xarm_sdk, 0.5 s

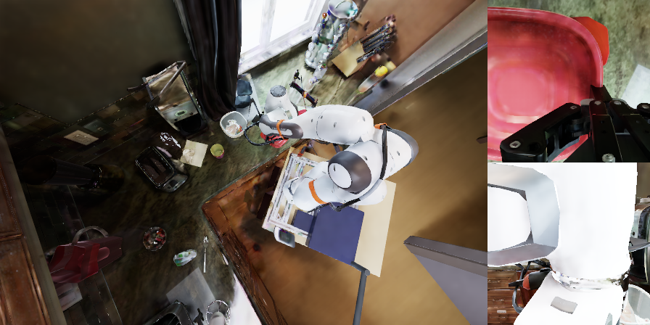R 313 -288 76, -2 0 -100, 96 -28 -2, 3. Camera 286 182 988, 8 -21 -97, -92 -38 0
arm.set_servo_cartesian([313.2, -288.1, 75.6, -179.1, 0.2, 73.5])
arm.set_gripper_position(28)

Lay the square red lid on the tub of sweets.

arm.set_servo_cartesian([308.3, -288.7, 114.3, -180.2, 0.0, 73.1])
arm.set_gripper_position(0)
